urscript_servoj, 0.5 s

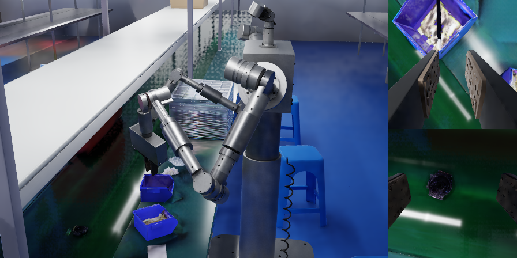R joints 113 -114 -70 -103 4 87 -8, 515 -267 100, 51 14 -85, 17 -98 -6, 78. L joints 68 76 -75 -119 -57 101 74, 348 305 153, 0 -32 -95, -76 61 -21, 23. Camera -7 1768 854, 13 -93 -34, -99 -14 0
servoj([1.9639, -1.9899, -1.2263, -1.8063, 0.0647, 1.5254, -0.1401]) # right
rq_move(1) # right
servoj([1.1934, 1.3335, -1.3039, -2.0798, -0.9933, 1.7699, 1.2901]) # left
rq_move(181) # left

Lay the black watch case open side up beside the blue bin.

servoj([1.9923, -2.0149, -1.3028, -1.6214, -0.0469, 1.3853, -0.0882]) # right
rq_move(184) # left
